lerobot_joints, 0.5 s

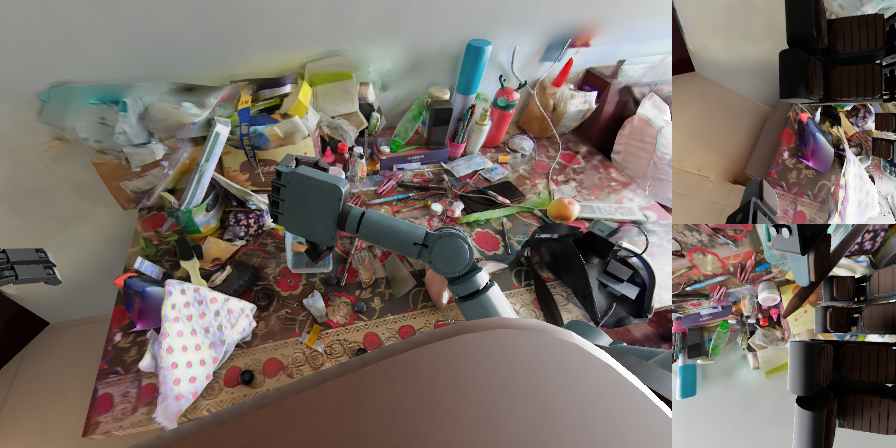R joints 118 -90 -104 -92 59 39 -114, 480 -122 207, 70 -54 -46, -71 -56 -42, 8, tips -71 -82 98, -71 -104 107, -45 -105 99, -14 -81 61, 5 -92 53. L joints -114 -71 -135 86 -95 -118 -95, 413 361 213, 25 9 -96, 64 -76 10, 114, tips -78 57 118, -103 184 107, -79 197 103, -12 82 61, 8 92 53. Torso joints 78. Base. Head -22 49. Camera 58 -22 627, 61 -23 -76, -35 -94 0
{"right_j1.pos": 118.3, "right_j2.pos": -90.1, "right_j3.pos": -103.6, "right_j4.pos": -91.7, "right_j5.pos": 59.0, "right_j6.pos": 39.4, "right_j7.pos": -114.1, "right_grip.pos": 6, "right_thumb_x.pos": -71.5, "right_thumb_y.pos": -82.3, "right_thumb_z.pos": 98.4, "right_index_x.pos": -71.0, "right_index_y.pos": -104.1, "right_index_z.pos": 107.1, "right_middle_x.pos": -44.9, "right_middle_y.pos": -104.5, "right_middle_z.pos": 98.7, "right_ring_x.pos": -14.1, "right_ring_y.pos": -81.3, "right_ring_z.pos": 60.8, "right_little_x.pos": 5.4, "right_little_y.pos": -92.0, "right_little_z.pos": 53.2, "left_j1.pos": -114.0, "left_j2.pos": -71.2, "left_j3.pos": -135.2, "left_j4.pos": 86.3, "left_j5.pos": -94.7, "left_j6.pos": -117.8, "left_j7.pos": -95.2, "left_grip.pos": 77, "left_thumb_x.pos": -78.2, "left_thumb_y.pos": 57.3, "left_thumb_z.pos": 117.5, "left_index_x.pos": -103.4, "left_index_y.pos": 183.6, "left_index_z.pos": 107.0, "left_middle_x.pos": -79.3, "left_middle_y.pos": 197.1, "left_middle_z.pos": 102.9, "left_ring_x.pos": -12.1, "left_ring_y.pos": 82.3, "left_ring_z.pos": 60.6, "left_little_x.pos": 8.3, "left_little_y.pos": 91.8, "left_little_z.pos": 53.0, "t1.pos": 78.4, "forward.pos": 0.0, "left.pos": 0.0, "turn_left.pos": 0.0, "pan.pos": -21.9, "tilt.pos": 49.0}

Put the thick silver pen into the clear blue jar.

{"right_j1.pos": 126.2, "right_j2.pos": -88.9, "right_j3.pos": -98.0, "right_j4.pos": -92.1, "right_j5.pos": 56.7, "right_j6.pos": 60.1, "right_j7.pos": -117.7, "right_grip.pos": 4, "right_thumb_x.pos": -71.5, "right_thumb_y.pos": -82.1, "right_thumb_z.pos": 98.7, "right_index_x.pos": -71.1, "right_index_y.pos": -104.3, "right_index_z.pos": 107.2, "right_middle_x.pos": -44.7, "right_middle_y.pos": -104.0, "right_middle_z.pos": 98.3, "right_ring_x.pos": -14.1, "right_ring_y.pos": -81.2, "right_ring_z.pos": 60.7, "right_little_x.pos": 5.4, "right_little_y.pos": -91.9, "right_little_z.pos": 52.9, "left_j1.pos": -114.0, "left_j2.pos": -71.2, "left_j3.pos": -135.2, "left_j4.pos": 86.3, "left_j5.pos": -94.7, "left_j6.pos": -117.8, "left_j7.pos": -95.2, "left_grip.pos": 79, "left_thumb_x.pos": -78.3, "left_thumb_y.pos": 57.4, "left_thumb_z.pos": 117.5, "left_index_x.pos": -103.1, "left_index_y.pos": 183.0, "left_index_z.pos": 107.3, "left_middle_x.pos": -79.1, "left_middle_y.pos": 196.6, "left_middle_z.pos": 103.2, "left_ring_x.pos": -12.1, "left_ring_y.pos": 82.5, "left_ring_z.pos": 61.1, "left_little_x.pos": 8.3, "left_little_y.pos": 91.8, "left_little_z.pos": 52.8, "t1.pos": 78.4, "forward.pos": -0.1, "left.pos": 0.0, "turn_left.pos": 0.0, "pan.pos": -21.8, "tilt.pos": 49.0}
